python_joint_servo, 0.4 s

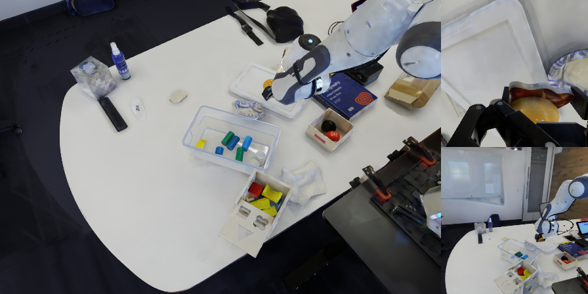R joints 26 51 -15 -108 30 174 -13, 671 80 110, 31 -5 -95, 2 100 -5, 78. Camera 122 690 968, 45 -28 -85, -55 -84 -1
arm.servo_j([0.447, 0.894, -0.260, -1.882, 0.527, 3.041, -0.218])
arm.gripper.move(0.078)

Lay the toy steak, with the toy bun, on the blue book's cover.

arm.servo_j([0.027, 0.730, -0.102, -2.201, 0.424, 3.233, -0.194])
arm.gripper.move(0.037)
